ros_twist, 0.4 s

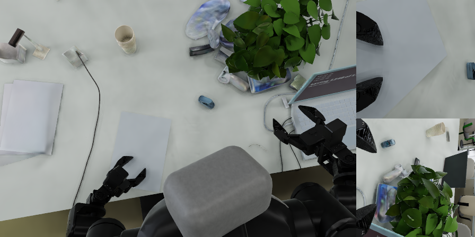R 272 -328 237, 79 24 -57, 28 -96 -1, 92. L 197 202 9, 43 -53 -73, -79 -62 -1, 61. Camera 156 48 1130, 17 -3 -98, -18 -98 0

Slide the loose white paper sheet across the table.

right_twist: {linear: {x: 0.000, y: 0.000, z: 0.000}, angular: {x: 0.00, y: 0.00, z: 0.00}}
right_gripper: {position: 0.092}
left_twist: {linear: {x: -0.013, y: 0.003, z: 0.000}, angular: {x: 0.00, y: 0.00, z: 0.00}}
left_gripper: {position: 0.060}
